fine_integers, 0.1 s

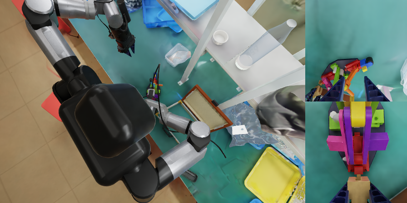R 234 69 75, 28 31 -91, 74 -67 0, 26. L 299 371 240, 5 -16 -99, 95 33 0, 28. Camera 118 -109 1044, 13 19 -97, 81 -58 0
23425,6922,7506,-26620,-11779,-5755,2591,29853,37093,23969,17402,24417,-1526,2839

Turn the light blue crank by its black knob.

23344,6822,6614,-26568,-11820,-5939,2302,29863,37073,23956,17414,24397,-1546,2924
